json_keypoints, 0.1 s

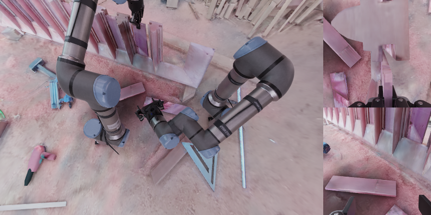R 101 89 302, 78 37 -51, 42 -91 0, 88. L 502 94 452, 0 5 -100, 91 -42 -1, 12. Camera -217 13 1112, 33 -2 -94, -7 -100 -1
{"right": {"points": [7.7, 45.3, 362.6, 78.6, 138.0, 302.0, 124.3, 40.6, 302.0]}, "left": {"points": [501.3, 88.3, 572.1, 516.4, 87.0, 451.9, 487.4, 100.4, 452.4]}}

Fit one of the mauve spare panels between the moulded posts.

{"right": {"points": [7.7, 45.3, 362.5, 78.6, 138.0, 301.9, 124.3, 40.6, 301.9]}, "left": {"points": [503.4, 92.2, 571.1, 512.8, 93.6, 451.1, 494.5, 102.0, 451.4]}}
